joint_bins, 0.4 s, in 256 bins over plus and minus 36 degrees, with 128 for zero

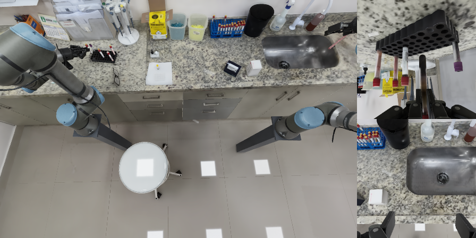R joints -73 -53 -112 -79 84 15, 363 -715 399, 47 2 -88, 2 -100 -1, 87. L joints -39 -92 -142 -45 25 279, 500 681 131, 67 -60 -43, 67 74 1, 10. Camera -309 27 1039, 32 2 -95, 2 -100 -1

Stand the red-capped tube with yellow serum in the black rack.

128 128 128 128 128 128 255 128 112 124 149 128 128 0
